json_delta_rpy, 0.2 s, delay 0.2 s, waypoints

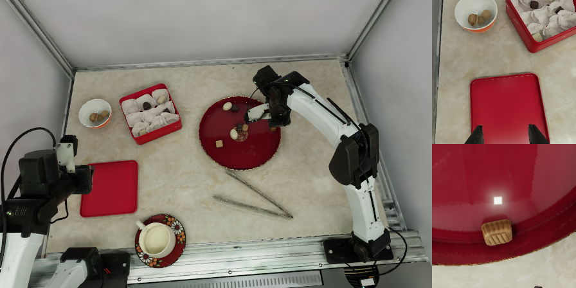R 434 -198 87, 16 -15 -98, 99 5 16, 41. L 246 386 207, 62 -3 -79, -6 -100 0, 37. Camera -10 37 927, 40 -2 -92, -6 -100 0

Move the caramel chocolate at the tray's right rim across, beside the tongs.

{"right": {"position": {"x": -1.6, "y": -0.1, "z": -9.3}, "rotation": {"roll": -0.4, "pitch": 1.1, "yaw": 0.1}, "grip": 0.47}, "left": {"position": {"x": -0.2, "y": 0.8, "z": -0.9}, "rotation": {"roll": -0.4, "pitch": -0.4, "yaw": -0.6}}}
